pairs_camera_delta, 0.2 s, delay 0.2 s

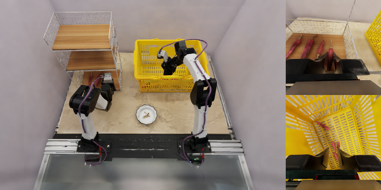R 152 -159 1019, -61 21 76, 30 -83 47, 33. L -233 -96 1087, -7 -77 64, 100 -9 0, 18. Camera 957, 1 -48 -88

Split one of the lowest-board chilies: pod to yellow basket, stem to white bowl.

R: position x=-10 y=-13 z=-59 rotation rx=+1.0 ry=-7.6 rz=+2.9 grip=+1 | L: position x=+4 y=+21 z=-48 rotation rx=+3.3 ry=+7.8 rz=+6.5 grip=-1
